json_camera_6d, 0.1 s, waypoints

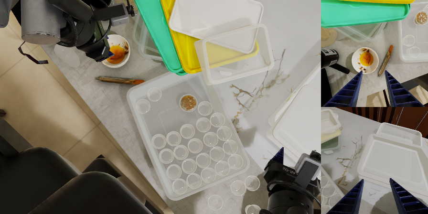R 336 120 779, 36 -60 71, 91 38 -15, 55. L -137 -163 824, 33 5 94, 34 93 -17, 48. Camera 965, 0 -15 -99
{"right": {"position": [0.336, 0.120, 0.779], "rotation": [0.179, -0.706, -0.685, 0.914, 0.376, -0.149], "gripper": 0.055}, "left": {"position": [-0.137, -0.163, 0.824], "rotation": [0.884, -0.371, -0.285, 0.336, 0.927, -0.166], "gripper": 0.048}}

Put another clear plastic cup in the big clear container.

{"right": {"position": [0.335, 0.120, 0.780], "rotation": [0.177, -0.696, -0.695, 0.914, 0.379, -0.147], "gripper": 0.055}, "left": {"position": [-0.140, -0.166, 0.821], "rotation": [0.894, -0.339, -0.292, 0.308, 0.940, -0.146], "gripper": 0.047}}
